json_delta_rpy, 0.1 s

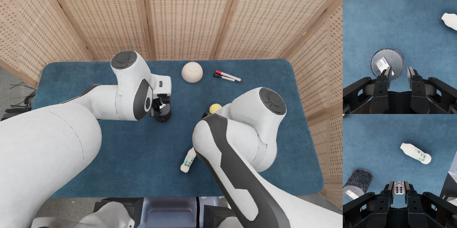R 344 -59 223, -5 34 -94, -99 -14 0, 17. L 460 108 174, 2 -19 -98, -99 -12 0, 28. Camera 181 18 880, 34 5 -94, 11 -99 -1

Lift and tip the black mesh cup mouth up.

{"right": {"grip": 0.00}, "left": {"position": {"x": 2.6, "y": 3.2, "z": -3.1}, "rotation": {"roll": 1.1, "pitch": 0.1, "yaw": 0.1}, "grip": 0.82}}
